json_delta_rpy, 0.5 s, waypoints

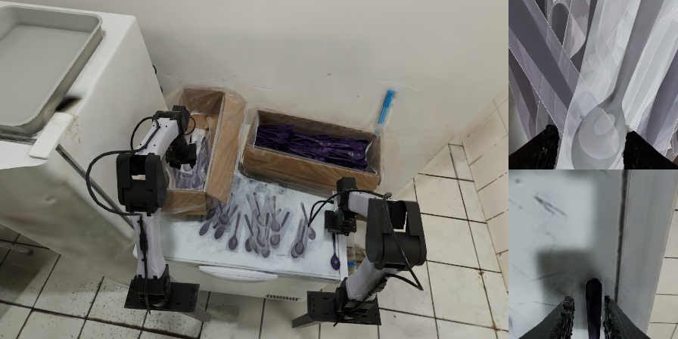R 252 -275 21, -2 0 -100, -7 -100 0, 23. L 429 270 110, -2 0 -100, 18 -98 0, 43. Camera -97 2 984, 52 2 -86, 6 -100 1

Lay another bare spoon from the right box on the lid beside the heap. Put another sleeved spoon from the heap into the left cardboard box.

{"right": {"position": {"x": 29.1, "y": 8.5, "z": 71.5}, "rotation": {"roll": -3.8, "pitch": -2.8, "yaw": 10.1}, "grip": 0.25}, "left": {"position": {"x": -16.7, "y": -18.5, "z": 78.2}, "rotation": {"roll": 0.1, "pitch": -0.1, "yaw": 0.1}}}
